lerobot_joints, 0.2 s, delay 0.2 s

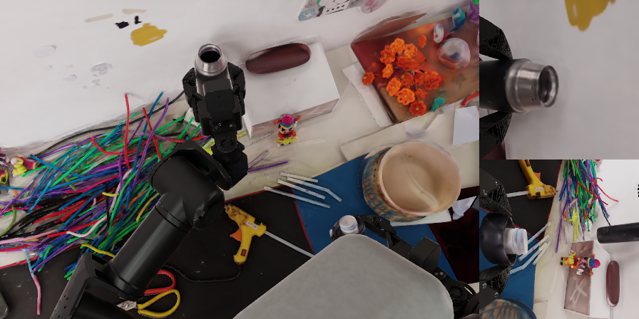R joints 74 -24 -5 -136 -15 -1 9, 188 -200 89, 76 35 -54, 35 -93 -12, 68. L joints -36 18 -56 -99 53 24 55, 591 -37 205, 92 -15 -35, -16 -99 -1, 67. Camera 179 46 1004, 24 -9 -97, -34 -94 0
{"right_j1.pos": 73.8, "right_j2.pos": -23.7, "right_j3.pos": -5.3, "right_j4.pos": -135.8, "right_j5.pos": -15.1, "right_j6.pos": -0.5, "right_j7.pos": 8.6, "right_grip.pos": 74, "left_j1.pos": -35.6, "left_j2.pos": 17.7, "left_j3.pos": -56.4, "left_j4.pos": -99.4, "left_j5.pos": 53.3, "left_j6.pos": 24.2, "left_j7.pos": 54.9, "left_grip.pos": 73}

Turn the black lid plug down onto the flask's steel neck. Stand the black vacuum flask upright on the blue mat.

{"right_j1.pos": 74.8, "right_j2.pos": -23.9, "right_j3.pos": -6.0, "right_j4.pos": -136.9, "right_j5.pos": -15.3, "right_j6.pos": -0.3, "right_j7.pos": 8.6, "right_grip.pos": 29, "left_j1.pos": -35.9, "left_j2.pos": 18.1, "left_j3.pos": -56.3, "left_j4.pos": -100.8, "left_j5.pos": 53.7, "left_j6.pos": 24.7, "left_j7.pos": 55.5, "left_grip.pos": 29}
